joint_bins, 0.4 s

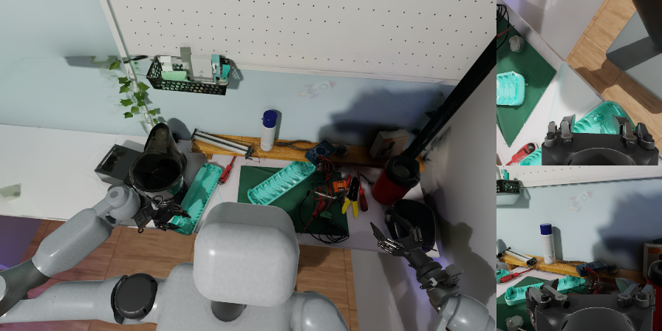R joints 49 -57 -54 121 70 -33 -57, 294 -446 278, 88 39 -26, 40 -92 -2, 89. L joints 150 -7 -123 -134 -9 -16 64, 303 209 93, 19 -49 -85, -58 65 -50, 58. Camera -114 -40 1119, 56 3 -83, 9 -100 2

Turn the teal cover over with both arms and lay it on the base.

128 128 128 128 128 128 128 255 127 169 127 131 159 121 139 144
